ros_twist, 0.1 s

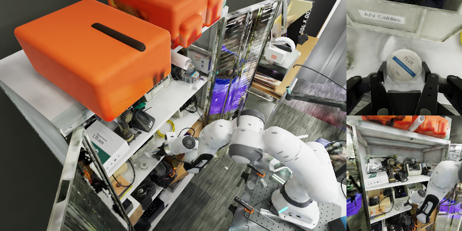R 738 107 20, 62 3 -79, 6 -100 1, 56. Camera 266 660 1215, 35 -55 -76, -85 -53 0

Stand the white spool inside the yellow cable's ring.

twist: {linear: {x: -0.003, y: -0.001, z: -0.001}, angular: {x: 0.03, y: 0.01, z: 0.02}}
gripper: {position: 0.016}
